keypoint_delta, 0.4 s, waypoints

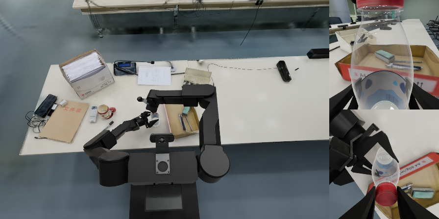R -71 1050 557, -1 100 0, 32 0 95, 31. L -64 1154 557, 91 4 42, 42 0 -91, 62. Camera 1275, 0 88 47, 100 0 0

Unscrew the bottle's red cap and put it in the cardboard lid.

R502499503528501529480500469 L500499500483500538517500464
